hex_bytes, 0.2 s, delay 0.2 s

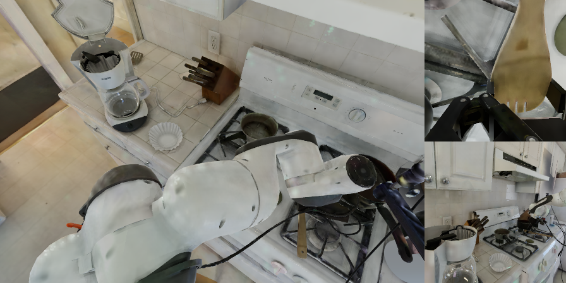R 328 721 285, 5 96 29, -97 -1 23, 63. Camera 779, 0 83 55, 100 0 0

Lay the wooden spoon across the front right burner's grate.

84E75C8238098047CEBEF
